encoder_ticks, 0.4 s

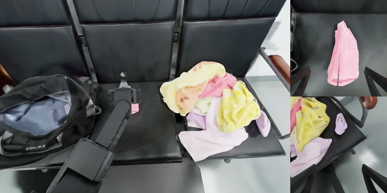R joints 48 14 -50 -112 -54 8 45, 218 -503 234, 65 -20 -73, -49 -85 -20, 82. L joints 10 -1 -25 86 -1 30 -68, 545 122 140, 47 10 -88, 9 -99 -6, 98. Torso joints 140. Base. Camera 219 24 695, 51 0 -86, 0 -100 0
2598,2207,1483,772,1438,2137,2556,82,2159,2032,1766,3027,2034,2385,1269,98,140,0,0,2048

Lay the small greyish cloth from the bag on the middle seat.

2598,2207,1483,772,1438,2137,2556,84,2096,1937,1840,3245,2115,2374,1293,83,140,0,0,2048
